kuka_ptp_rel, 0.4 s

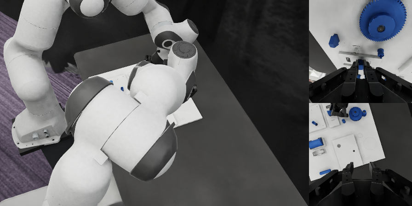R joints -34 21 66 -133 -22 150 -69, 460 62 160, 7 20 -98, 94 -34 0, 40. L joints 2 30 0 -118 12 112 -51, 426 306 42, -58 17 -80, -7 -98 -16, 11. Camera 86 -585 1140, 24 54 -80, 91 -41 0

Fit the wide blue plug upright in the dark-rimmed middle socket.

R: GRIP(39.9)
L: PTP_REL {A1 2.76, A2 -3.63, A3 -0.38, A4 -5.57, A5 -2.43, A6 6.82, A7 4.95}
L: GRIP(0.0)
